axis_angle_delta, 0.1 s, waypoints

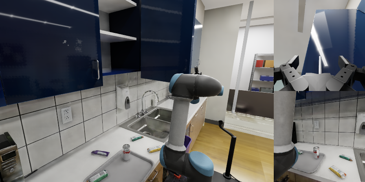R 170 -279 679, 9 44 89, 97 -23 1, 85. Camera -75 666 727, 56 -80 -23, -82 -57 0

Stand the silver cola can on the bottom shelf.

position: 1.7 -1.8 0.1; rotation: 0.86 -0.26 -0.44 14.5; gripper: 8.5
